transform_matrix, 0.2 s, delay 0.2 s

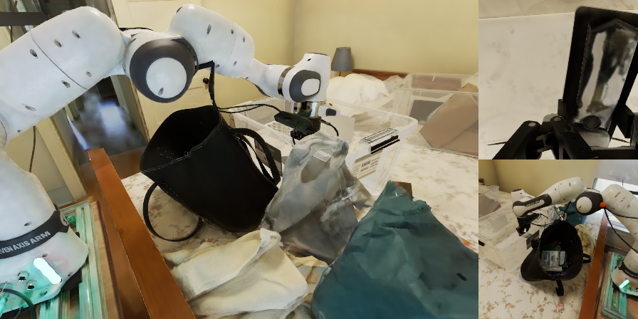R 771 -33 112, -5 -2 -100, 2 100 -2, 51. Camera 193 -550 544, 45 75 -49, 84 -53 -5
matrix: -0.999 0.021 -0.047 0.771 0.021 1.000 -0.016 -0.033 0.046 -0.017 -0.999 0.112; gripper: 0.051

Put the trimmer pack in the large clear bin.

matrix: -1.000 0.022 -0.011 0.786 0.022 1.000 -0.017 -0.035 0.011 -0.017 -1.000 0.039; gripper: 0.011
